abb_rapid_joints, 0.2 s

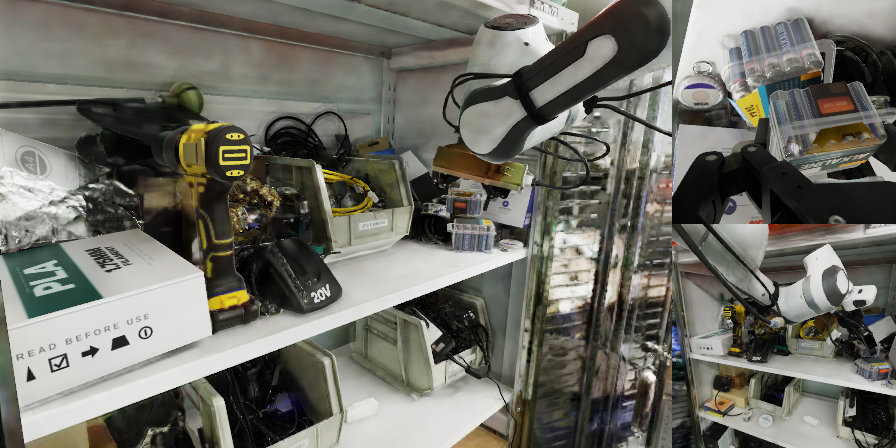R joints 4 22 -15 -90 -18 145 54, 787 -158 413, 50 -33 -80, 72 67 18, 71. Camera 165 446 536, 87 -45 -20, -46 -89 2
MoveAbsJ [4.1,22.2,-14.9,-90.0,-17.6,145.5,53.6], vmax, fine, tool0;
g_MoveTo 71.2;

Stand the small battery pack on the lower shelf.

MoveAbsJ [4.8,20.4,-15.6,-91.9,-19.1,145.3,54.3], vmax, fine, tool0;
g_MoveTo 31.2;
